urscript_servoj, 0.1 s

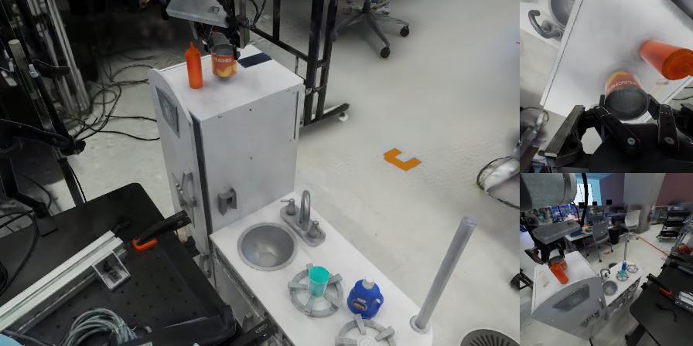R joints 35 50 4 -75 -5 136 6, 632 482 447, 15 11 -98, -56 83 1, 65. Camera 190 -365 924, 40 62 -67, 84 -54 0
servoj([0.6062, 0.8743, 0.0627, -1.3034, -0.0878, 2.3655, 0.1114])
rq_move(67)

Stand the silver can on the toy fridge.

servoj([0.6179, 0.9192, 0.0526, -1.2396, -0.0950, 2.3592, 0.1264])
rq_move(182)
